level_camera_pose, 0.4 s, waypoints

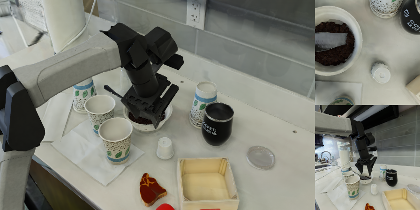R -29 549 602, 22 93 31, 80 1 -59, 60. Camera 696, 0 64 77, 100 0 0
R493637401522593531580501441060

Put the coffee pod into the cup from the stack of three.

R500640397524591532580500441060
